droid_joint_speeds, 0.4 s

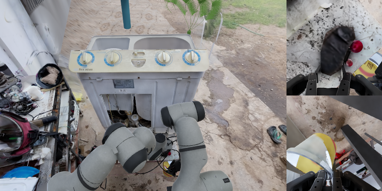R joints 8 55 -15 -145 106 127 1, 214 -231 -23, -2 62 -79, -89 35 29, 13. L joints -59 52 3 -115 -6 173 -6, 337 -184 14, 7 -7 -100, -71 -70 0, 50. Camera -99 -43 1236, 67 -4 -74, -8 -100 -2

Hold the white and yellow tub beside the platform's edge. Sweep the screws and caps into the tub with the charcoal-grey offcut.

[0.00, 0.00, 0.00, 0.00, 0.00, 0.00, 0.00, 0.99, 0.02, 0.00, -0.02, 0.01, 0.05, 0.00, 0.05, 0.88]
